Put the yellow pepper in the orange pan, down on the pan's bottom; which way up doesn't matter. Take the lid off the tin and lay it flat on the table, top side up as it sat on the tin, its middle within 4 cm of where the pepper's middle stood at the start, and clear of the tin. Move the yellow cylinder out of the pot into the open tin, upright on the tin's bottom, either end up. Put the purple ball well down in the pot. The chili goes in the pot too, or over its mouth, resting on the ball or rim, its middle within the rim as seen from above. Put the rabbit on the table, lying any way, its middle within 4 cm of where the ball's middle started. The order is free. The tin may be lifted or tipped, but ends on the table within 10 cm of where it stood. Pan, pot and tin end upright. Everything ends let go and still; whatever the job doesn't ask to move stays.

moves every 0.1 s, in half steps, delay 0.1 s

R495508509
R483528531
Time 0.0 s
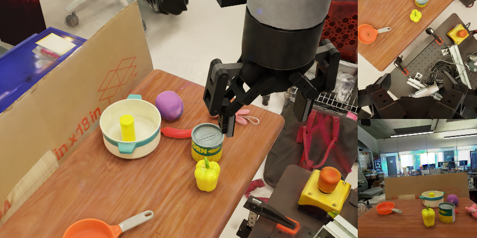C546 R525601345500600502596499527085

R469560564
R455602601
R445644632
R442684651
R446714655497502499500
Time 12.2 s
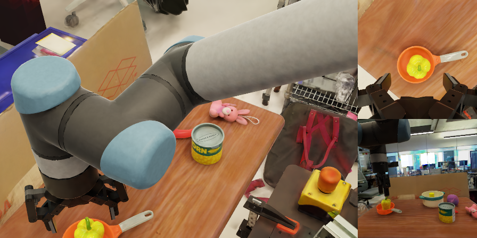C546 R462660348500600501596500526085

R497496503
hold
hold
R501504502
R502504499
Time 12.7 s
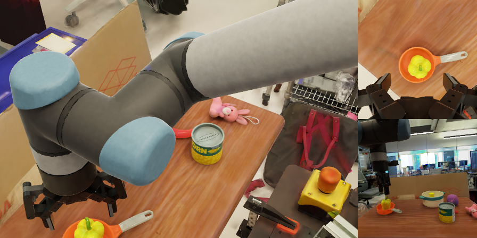C546 R461660348500600502597500526085

R502504499
R502504499
R502504499
R502504499
R502504499
R502504499
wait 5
R509502520
R538506571
R584514640
R640522707
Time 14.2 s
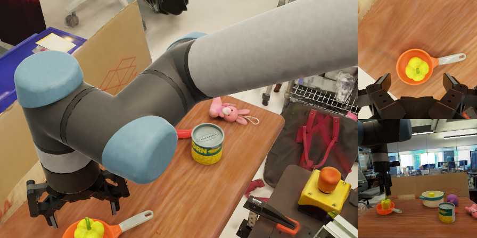C546 R464661353500600501597500526085

R627518682
R670522709
R632514654
R672518671
R697518673
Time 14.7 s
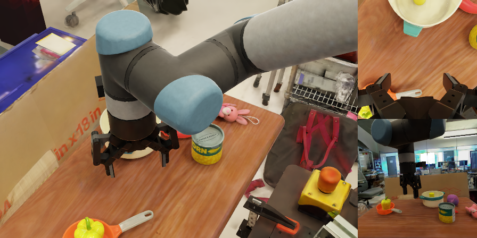C546 R488665384500600501597499526085

R663514635
R667512625
R635508593
R596504564
R562500540
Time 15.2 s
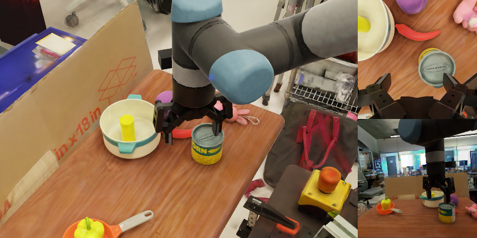C546 R510667400500600501597500526085

R533498520
R516496511
R506496504
R498496501
R495498498
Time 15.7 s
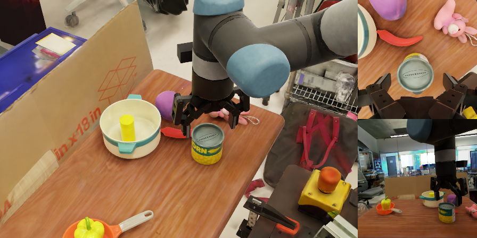C546 R515667404500600501597500526085

R492498497
R494500496
R494500496
R495500498
R497500499
hold
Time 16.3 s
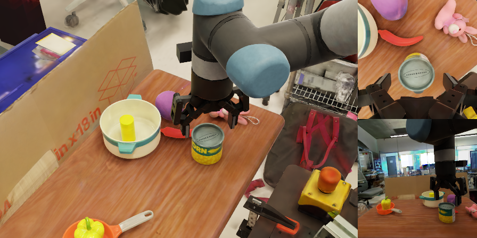C546 R514667403500600501597500526085

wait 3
R500506500
R500512500
R500518500
R500520500
R501520497
R501518497
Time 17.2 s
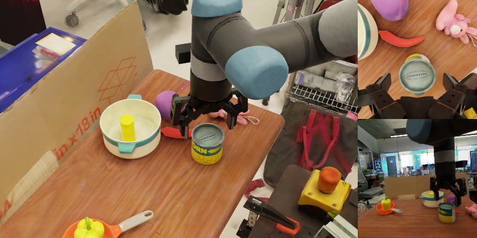C546 R514668404500600502597500526085

R501514497
R501512497
R501510497497500499460
R501508497497500499460
R501508497497500499460
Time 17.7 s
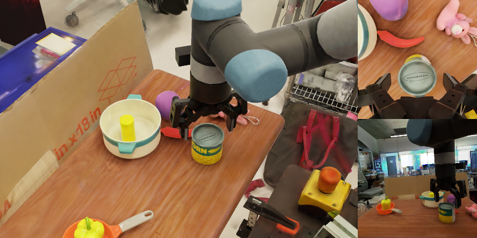C546 R514670403500600501597500526085

R501506497
R501504497500500500460
R501502497500500500460
R501496497500500500460
R501496497500500500460
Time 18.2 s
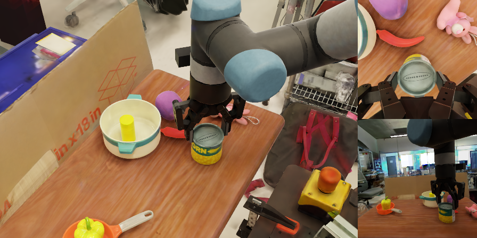C546 R514670403500600501597500526062

R501484497
R501472497
R501464497
R500468500
R500474500
R500482500
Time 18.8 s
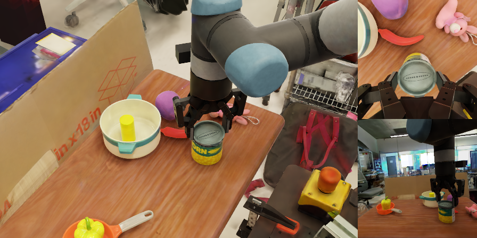C546 R514667403500600500597500526062

R500488500
R498492501
R498494501
R499494503
R499496503
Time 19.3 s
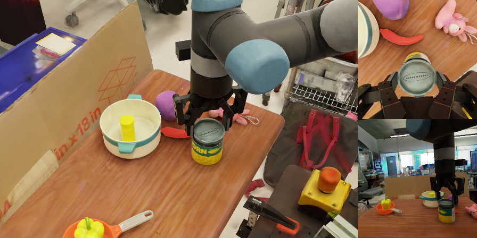C546 R514666403500600501597500526062

hold
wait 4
R496500456
R493502376
R495504336
R496504353
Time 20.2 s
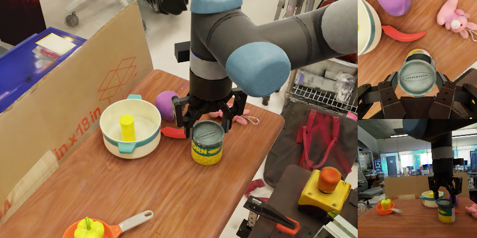C546 R513665396500600501597500526062

R499504393
R501504438
R501502469
R502502484
R501502493
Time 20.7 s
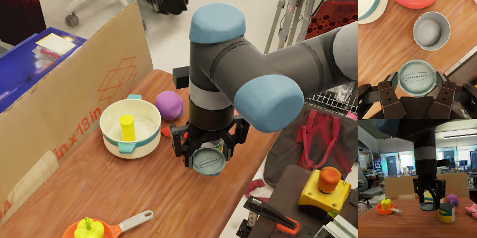C546 R513665383500600501597500526062

hold
hold
R500500504
R500500504
R500500504
R500500504
R500500504
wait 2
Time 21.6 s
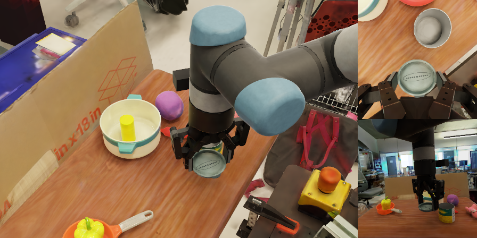C546 R513665382500600501596500526062

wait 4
R499512498
R499524498
R499536498
R499544498
R501548497
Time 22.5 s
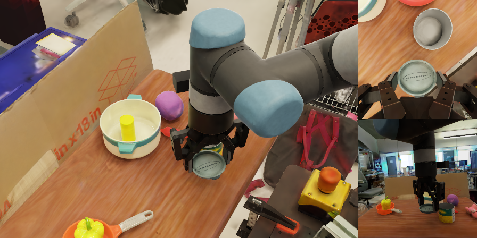C546 R513669383500600501597500526062

R501542497
R501542497
R501544497
R501546497
R501548497
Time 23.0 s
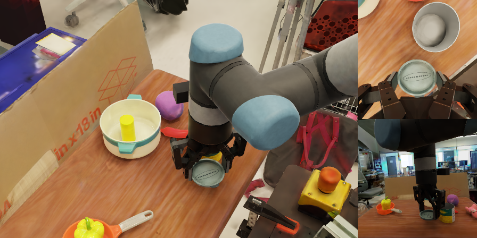C546 R513675383500600501597500526062

R501550497
R501542497
R501532497
R501524497
R501516497
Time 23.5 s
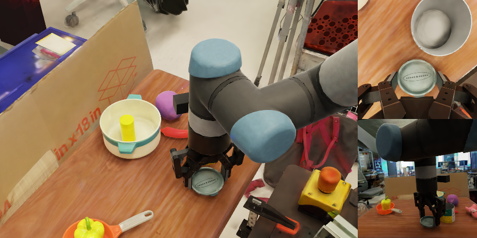C546 R513681383500600501597500526062

R501510497
R501508497500500500517
R501504497500500500517
R499504498500500500517
R499502498500500500517
